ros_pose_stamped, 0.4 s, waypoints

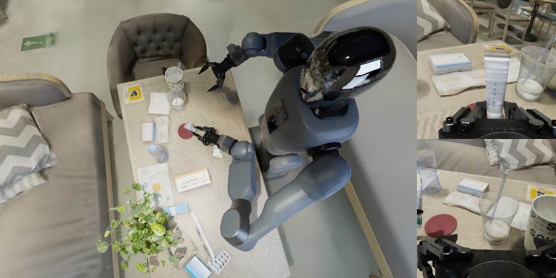R 306 -345 157, 80 19 -57, 24 -97 2, 103. L 389 -142 85, 66 -61 -43, -61 -77 17, 25. Camera 385 259 1260, -5 -28 -96, -98 18 0
right_pose: {position: {x: 0.3055, y: -0.3453, z: 0.1574}, orientation: {x: -0.878, y: -0.114, z: -0.463, w: 0.048}}
right_gripper: {position: 0.1032}
left_pose: {position: {x: 0.3894, y: -0.1419, z: 0.0854}, orientation: {x: 0.813, y: -0.235, z: 0.475, w: 0.240}}
left_gripper: {position: 0.0246}

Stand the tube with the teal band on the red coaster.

left_pose: {position: {x: 0.4451, y: -0.1685, z: 0.0665}, orientation: {x: 0.714, y: -0.260, z: 0.611, w: 0.224}}
left_gripper: {position: 0.0176}
